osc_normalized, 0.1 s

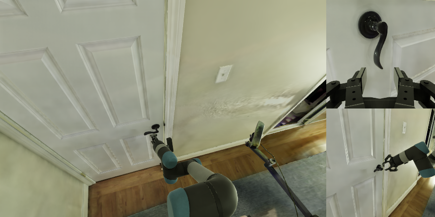R 712 118 152, 82 12 -57, -57 4 -82, 40. Camera 217 218 1117, 59 -21 -78, -33 -94 0

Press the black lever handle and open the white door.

[0.035, 0.002, -0.013, 0.014, 0.017, 0.015, 0.06]
